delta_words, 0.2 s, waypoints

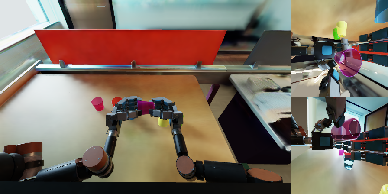R 27 503 414, -100 3 5, -6 -55 -83, 40, tips -99 -61 139, -111 -129 142, -72 -126 131, -46 -140 127. L -31 499 404, 100 1 6, -6 51 86, 89, tips -102 51 143, -127 159 144, -97 173 143, -66 183 139. Base. Head 0 45. Camera 721, 0 71 71, 100 0 0

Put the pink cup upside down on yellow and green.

R right 25 up 4 tipleft 1 close 2t500500500i500499500r500500500 L left 25 near 1 tipaway 0 open 4t500500500 B500500500 E500500
